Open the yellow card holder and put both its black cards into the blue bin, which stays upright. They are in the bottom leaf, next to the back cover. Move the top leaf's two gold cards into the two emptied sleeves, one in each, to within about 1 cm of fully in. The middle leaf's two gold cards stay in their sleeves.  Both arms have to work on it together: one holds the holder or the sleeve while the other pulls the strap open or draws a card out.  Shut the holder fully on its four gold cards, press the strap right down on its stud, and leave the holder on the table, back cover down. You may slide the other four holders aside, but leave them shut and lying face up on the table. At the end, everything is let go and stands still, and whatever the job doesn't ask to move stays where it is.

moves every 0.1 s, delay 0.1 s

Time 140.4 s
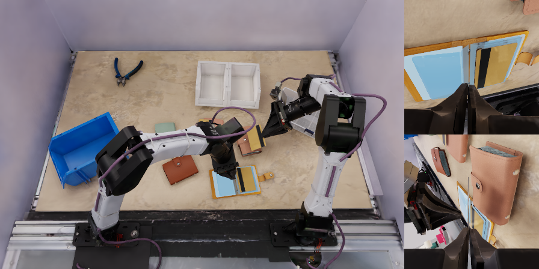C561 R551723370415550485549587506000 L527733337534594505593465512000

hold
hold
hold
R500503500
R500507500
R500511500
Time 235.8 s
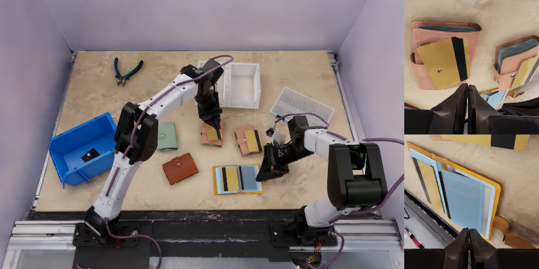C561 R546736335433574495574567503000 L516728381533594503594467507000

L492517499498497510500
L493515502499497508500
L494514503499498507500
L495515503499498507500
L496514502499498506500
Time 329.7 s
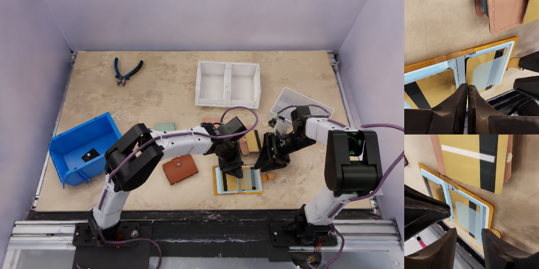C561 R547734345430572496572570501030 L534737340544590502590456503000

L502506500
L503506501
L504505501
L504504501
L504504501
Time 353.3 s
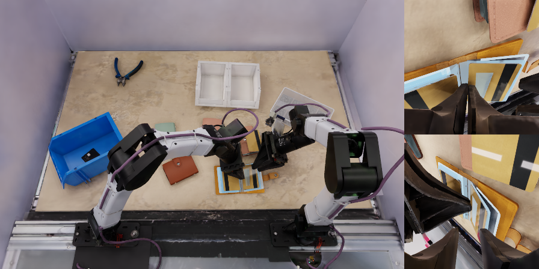C561 R544730343426567494567574504025 L535740340546589502589454503000

R508498501 L498504500
R507501500 L498504500
R506503500 L498504500
R505503500 L498504500
R504502500 L498504499
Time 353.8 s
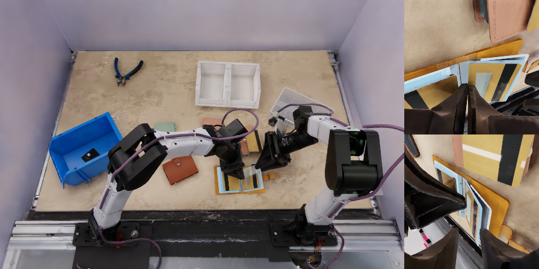C561 R547731344426567494567574505025 L535740340546589502589454503000

R502500500 L498504499
L498504499
L498504500
L498504500
L498504500
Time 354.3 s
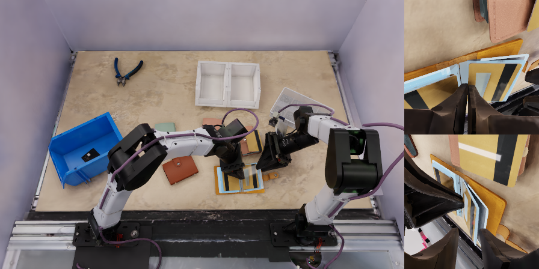C561 R547731344426567493567574505025 L535740340546589502589454503000

L498504499
L498504499
L498504499
L498504500
R498501500 L498504500
R496503500 L498504500
R495504500 L498504499
R494505500 L498504500
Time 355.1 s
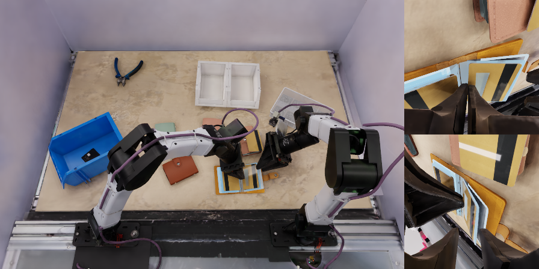C561 R548731344426567493566574506025 L535740340546589502589454503000

R494506500 L498504499
R493507498 L498504499
R492508497 L498504500
R492508496 L498504500
R493507495 L498504499
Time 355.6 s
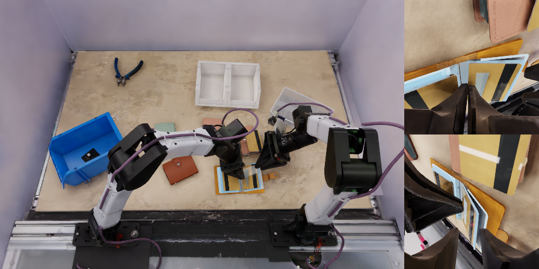C561 R547732345426567495567574507025 L535740340546589502589454503000

R494506495 L498504500
R495505495 L498504500
R496504495 L498504500
R496504495 L498504500
R496504495 L498504499
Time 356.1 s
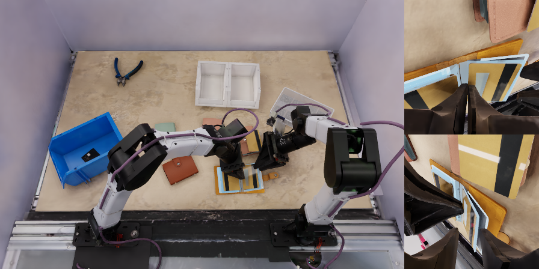C561 R546733345426567494567574506025 L535740340546589502589454503000

R497503495 L498504500
R498502497 L498504499
R498501497 L498504500
R497500497 L498504500
R497500497 L498504500
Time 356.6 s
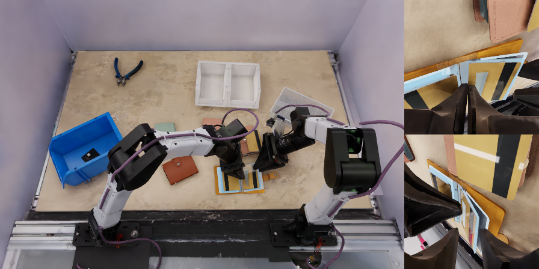C561 R546734344426567494567574506025 L535740340546589502589454503000

R499499497499500499500 L498504500
R501499497499500496500 L498504499
R500499497499500493500 L498504500
R500499497500500490500 L498504500
R499499498501500488500 L498504500
R499497498501500488500 L498504500
R498497498500500489500 L498504500
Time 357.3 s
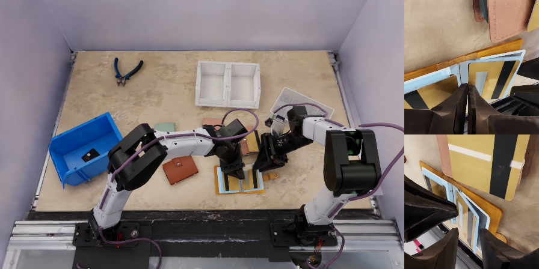C561 R546735344432573494573568506025 L535740340546589502589454503000

R497497498500501491500 L498504500
R497497498499501494500 L498504500
R495496498499501496500 L498504500
R495495498 L498504500
R495494498 L498504500
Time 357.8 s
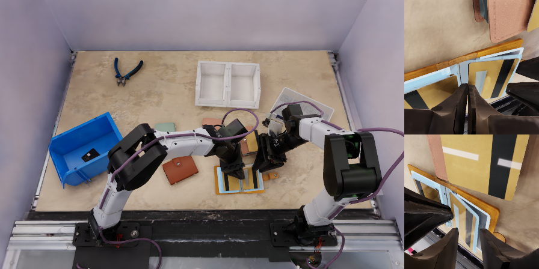C561 R546736344440580495579560506025 L535740340546589502589454503000

R495493498 L498504500
R495493498 L498504500
R495493498 L498504500
R495492498 L498504500
R495493498 L498504499
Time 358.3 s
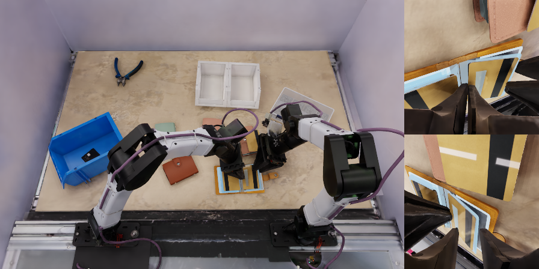C561 R546736344441581495581559506025 L535740340546589502589454503000

R496493498 L498504500
R496493498 L498504499
R496493498 L498504500
R495491498 L498504500
R495490498 L498504500
R494489499 L498504499
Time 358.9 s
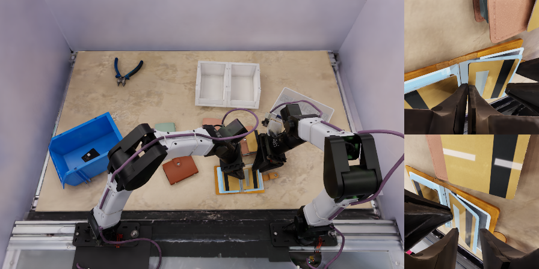C561 R546735344442581495581558506025 L535740340546589502589454503000

R494489499 L498504499
R493489499 L498504500
R493489499 L498504500
R492489499 L498504500
R491490499 L498504500
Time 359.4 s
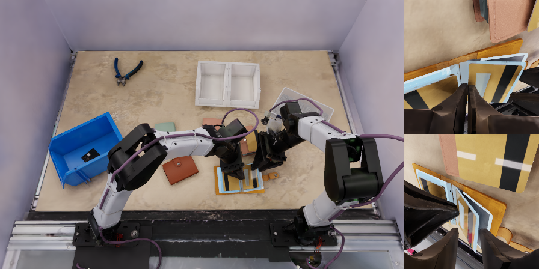C561 R545733344442581495581558506025 L535740340546589502589454503000

R491490499 L498504500
R490490499500500503500 L498504500
R491491499500500504500 L498504500
R492493499499500504500 L498504500
R493495500499500504500 L498504500
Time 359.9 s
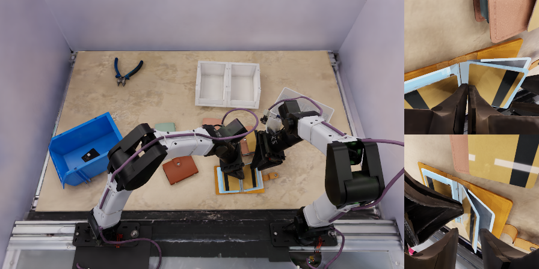C561 R544731344442582496581558506026 L535740339546589501589454503000

R493496500499500504500 L498504500
R493496500499499504500 L498504500
R493496500499499504500 L498504500
R493496500499499504500 L498504500
R494497500499500504500 L498504500
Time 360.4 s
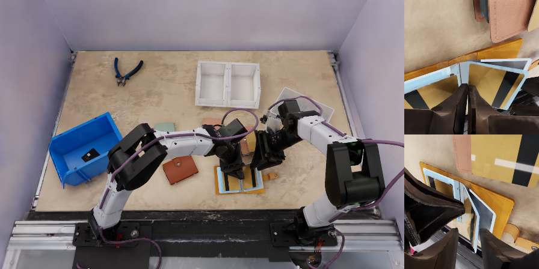C561 R543730344442582496581558506026 L535740339546589501589454503000

R494497500499500504500 L498504500
R494497500499500504500 L498504500
R497497500499500504500 L498504500
R500496500499500505500 L498504500
R502496500499499506500 L497499500
R504496500499499507500 L495495500
R508499502500499506500 L491486500500500499500
R511502505502499505500 L488477500500500497500
R512505507503500502500 L475470499500500494500
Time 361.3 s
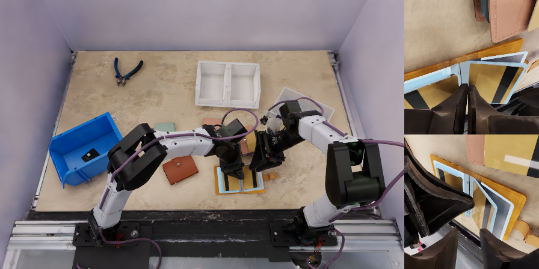C561 R542728342436577493577564504025 L535740339545589501589455503000

R511507507 L467461499501500490500
R509508505 L471460502502500489500
R509508505 L470462504503501487500
R509509505 L472467502503503486500
R509509505 L465473498502504486500
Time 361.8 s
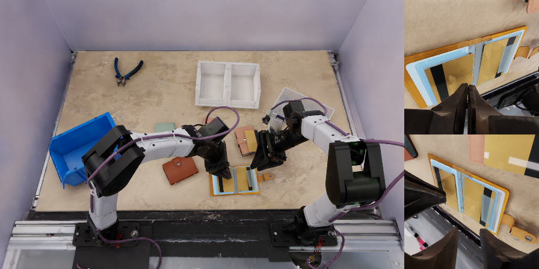C561 R543727342434575493575566505025 L522734338549587502587451507000

R508508505 L472473500503504487500
R506507503 L479472501504504486500
R504505502 L485473500505505487500
R503503502 L485476499504505488500
R503503501 L486477501504505489500
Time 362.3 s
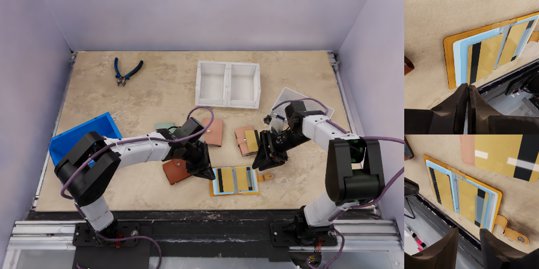C561 R544729343434575494575566506025 L509732336556583502583444508000

R502502501 L490478502504505490500
L492479501504505491500
L494480500503504491500
L494480500503504492500
L494481500503504492500
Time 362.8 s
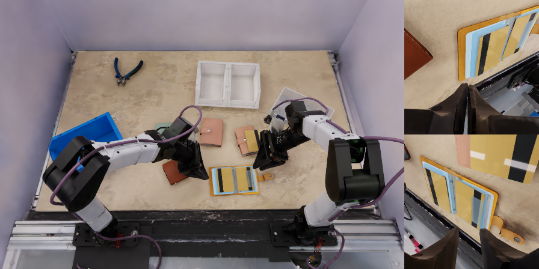C561 R545729344436576494576564506025 L504730336559580502580441507000

L494481501504504492500
L495482500503504493500
L498482501503504493500
L501482501503504494500
L502483501503504494500
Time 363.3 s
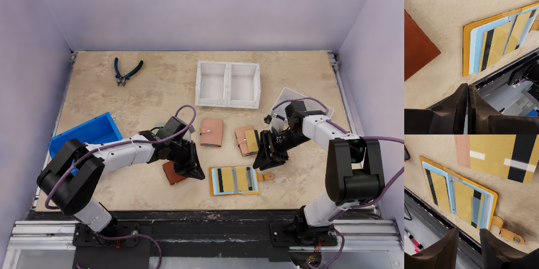C561 R545729344436576494576564506025 L502730336561579502579439507000

L502484501503503494500
L502484501503503494500
L502485501503503495500
L501490501502502497500
L501496500
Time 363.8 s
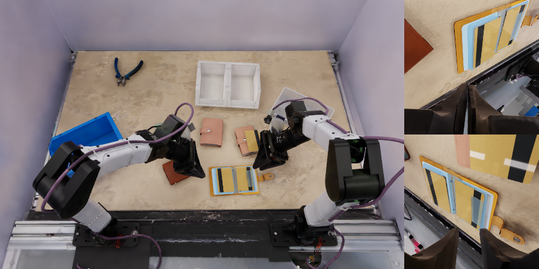C561 R545729344436576494576564506025 L502726336565576503576435503000

hold
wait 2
R497505499499501502500 L514503503499499504500
R495510498498501504500 L529505506499499508500
R494512498498502504500 L534506507499498510500
R491512500499502506505 L541509508499497513500
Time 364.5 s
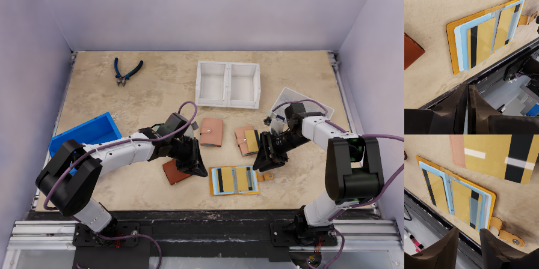C561 R545732342436576493576565504025 L506725337564577502577436501000

R489510502501503507505 L539512507499495515500
R489508503501502508500 L534512508499494515500
R491504504501501506500 L532515507499494515500
R493499505502501505500 L526516506499494515500
R494497505503500504500 L525516506499494514500
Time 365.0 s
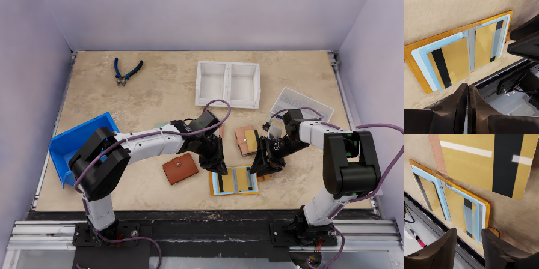C561 R543736341433574493574568500030 L521727339554584501584446500000

R495496503502500504500 L517514504499495512500
R495495502502499503500 L512515502499495510500
R495495502501499503500 L509515501499495509500
R496496501 L510515501500496509500
R498497502 L508513500500496507500
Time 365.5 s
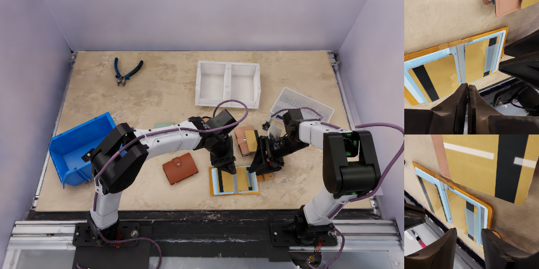C561 R543736342431572494572569501030 L528731341546589501589454502000

R499497502 L507512500500496506500
R499498502 L506511500500496506500
R500499502 L508512501500497506500
R500499502 L509513500501497506500
R500499502 L509514499501497506500
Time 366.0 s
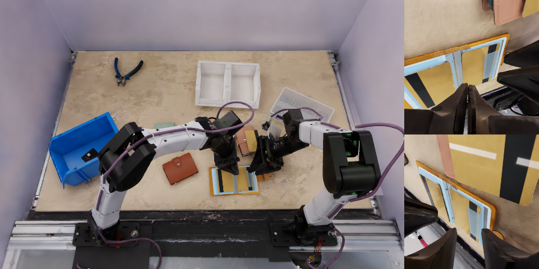C561 R542736342430571494571570501030 L530733341543590501590457503000

R500499502 L506512499501497506500
R500499502 L505509500500497505500
R500499502 L503507501500497504500
R500499502 L502506501501497504500
L502506501501497503500
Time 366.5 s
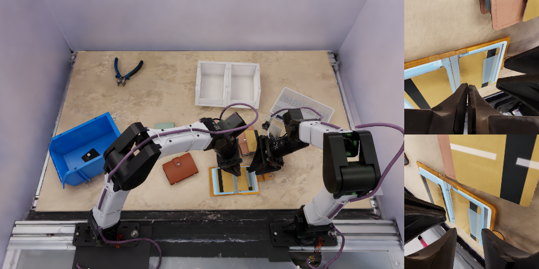C561 R542735342430571494571570501030 L532735340541591501591459502000

L502506501501497503500
L502506500500497503500
L502504500500498502500
L501502500
hold
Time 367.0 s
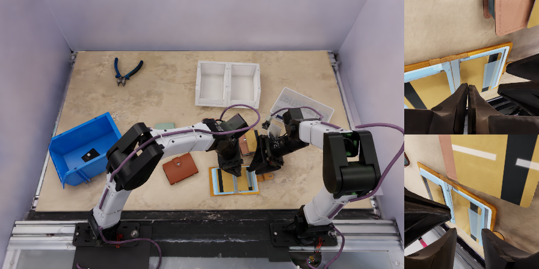C561 R542735343430571494571570501030 L532736341538592502592461505000

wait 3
R500502500 L501501498
R499505500 L502503496
R498506499 L502505495500501500500
R498508499501499500500 L502506495
R499510498 L501508497
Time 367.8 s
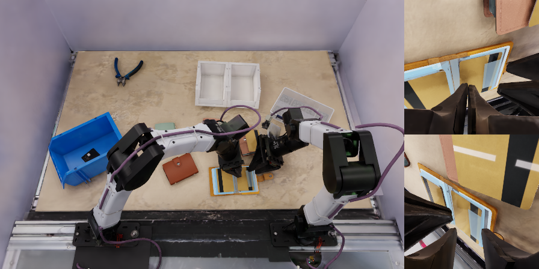C561 R542735343430571495571570502030 L533736340538592502592462505000

R500511497 L500510499
R500510495 L500509500
R500510494497500499500 L499508500
R500509493497500499500 L499507499
R500508492497500499500 L499507499
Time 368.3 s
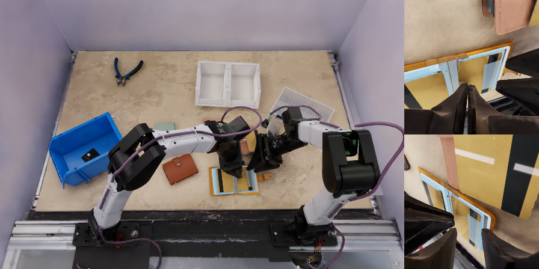C561 R542736345430571496571570504030 L533737340538592502592462504000

R501508492497500499500 L498507499
R501508492496500499500 L498507499
R501507493496500499500 L498507498
R501505495 L497507498
R501503497 L497505498
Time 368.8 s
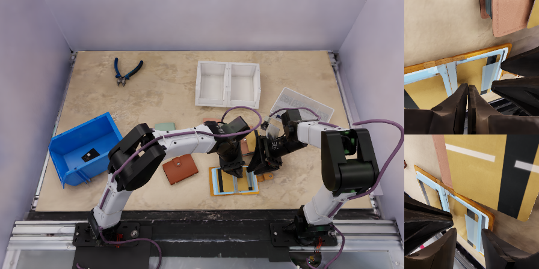C561 R541738343430571495571570503030 L533738340539592502592461504000

R501502498 L498503499
R501501498
R501501498
R501501498
R501501498
R501501498
R501501498
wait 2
L499501499
L500502500
L500503500
L500504500
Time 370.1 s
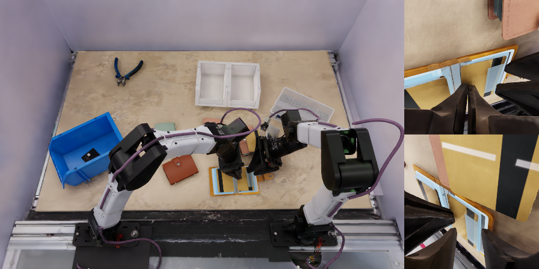C561 R541738343430571494571570502030 L533739339538592502592462504000

L500504500
L500504500
L499503500
L497504500
L496504499
L495504499
L494504499
L493504499
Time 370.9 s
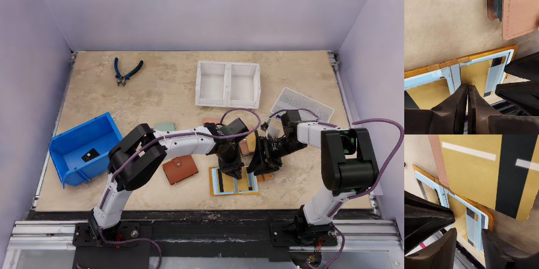C561 R541738343430571494571570502030 L533739339539592502592461504000

L493504499
L493504499
L493504499
L493504499
L493504499
L493504499
L493504499
L493504499
L491504499
L490504499
L488504499
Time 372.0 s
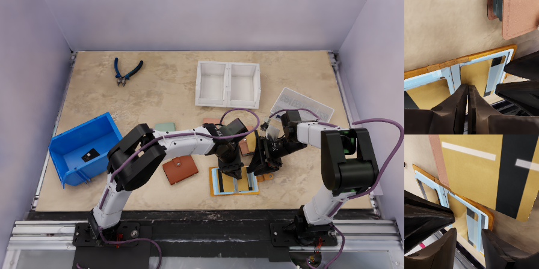C561 R541738343430571494571570502030 L533739339540592503591460504000

L487504498
L488504497499501503500
L488504496499501503500
L488504497499501504500
L488504497499501504500
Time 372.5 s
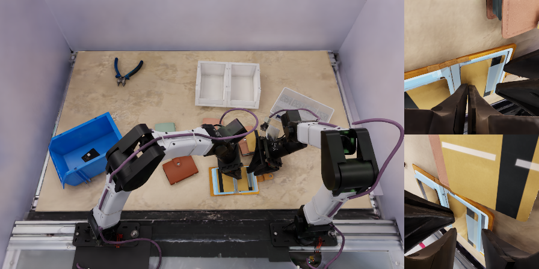C561 R541738343430571494571570502030 L533739339542591503591458504000

L488504496498501504500
L488504497498501504500
L488504496498501504500
L488504497498501504500
L488504496498501504500
L488504497498501504500
L486505496498501505500
L485506496498501506500
L484507495498501507500
L482508495498501507500
L482508495498501507500
L480509494497501508500
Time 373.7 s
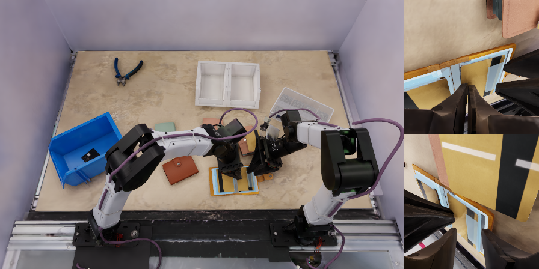C561 R541738343430571494571570502030 L533739339542591503591458504000

L479510493497501509500
L477511493497501510500
L476512493497501510500
L474513492496501511500
L474513492496501511500
L475513492496501511500
L475513492496501511500
L475513492496501511500
L475513492496501511500
L475513492496501511500
L475513492496501511500
L474513492496501511500
L475513492496501511500
L475513492496501511500
L473514492496501512500
L471515491496501513500
L469516491496501513500
L467516490495501514500
L466517490495501515500
L465518490495501516500
L465518490495501515500
L465517490495501515500
L465517490495501515500
L465517490495501515500
L465517490495501515500
L465517490495501515500
L465517490495501515500
L465517490495501515500
L466517490496501515500
L466517490496501515500
L472514492496501513500
L478511493497501511500
L484508495497501509500
L489505496498501508500
L495502498499501506500
L500499499499501504500
L502499502500501503500
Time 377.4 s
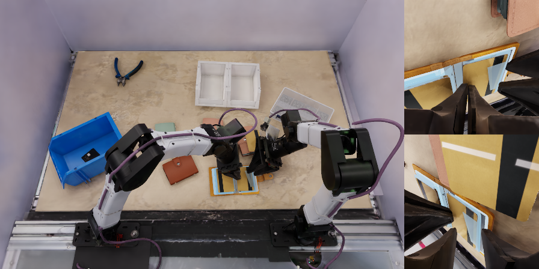C561 R541738343430571494571570502030 L532739339541591502591459504000

L503494503500501507500
L503490502500501511500
L504490501500501515500
L503489500501501516500
L502493499500501517500
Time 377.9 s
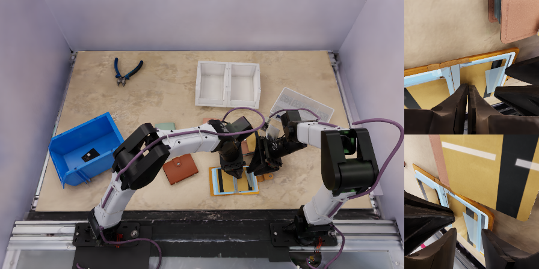C561 R541738343430571494571570502030 L533739340532595501595468504000

L500496498500500518500
L498497499500500513500
L496495498500499509500
L495495498500499505500
L497495499500499504500
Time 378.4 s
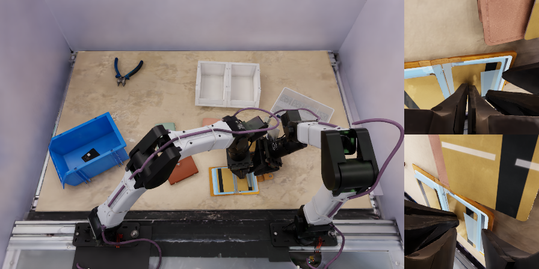C561 R541738343430571494571570502030 L535739340519598500598481503000

L499495500
L500495500
L501495501
L502495501
L503495501
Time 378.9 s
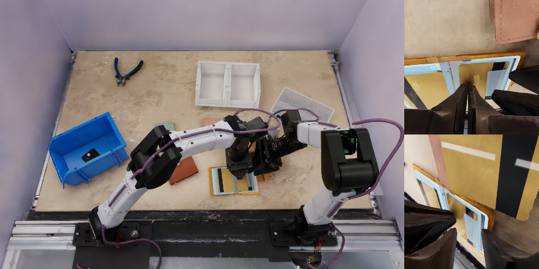C561 R541738343430571494571570502030 L533739339514599500599486503000

L504496501
L504497501
L504497501
L503497501
L502498500
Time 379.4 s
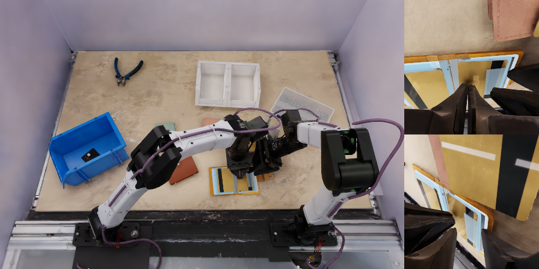C561 R541738343430571494571570502030 L533738339514599500599486504000

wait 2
L501501500
L501502500
L500504500
L500505500
L500507501
L500508500
L499508500
L498508499
L497508499
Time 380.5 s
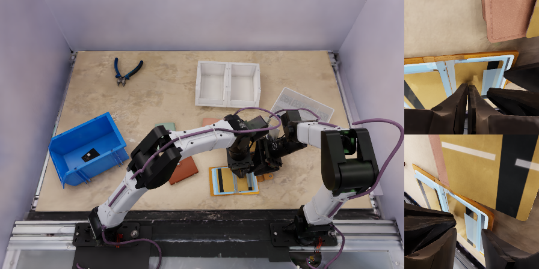C561 R541738343430571494571570502030 L534738340516599501599484504000

L497508499
L496508498
L496507498
L497506498
L497504499
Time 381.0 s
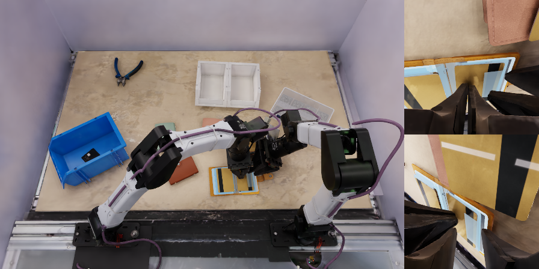C561 R542738343430571494571570502030 L534739340516599501599484504000

L498504499
L498504499
L498504499
L494504498499500502500
L491505498499500504500
L487505497498500505500
L484506496498500507500
L484505496497500506500
L482506496497500507500
L480506495497500508500
L479506494497500509500
L477507493497500510500
L473507493496500511500
L472507493496500512500
L473507493496500511500
L473507492496500511500
L473507492496500511500
L474507492496500511500
L475507492496501511500
L475507492496501511500
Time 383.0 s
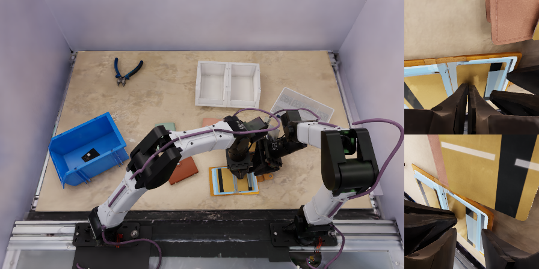C561 R542738343430571494571570502030 L534739339516599501599484504000

L475507492496501511500
L475507492496500511500
L475507493496500511500
L475507493496500511500
L473507492496500512500
L472507492495500512500
L470507492495500513500
L469507491495500513500
L467507491494500514500
L467507492494499514500
L469507493495500513500
L470507493495500513500
L476505496497500510500
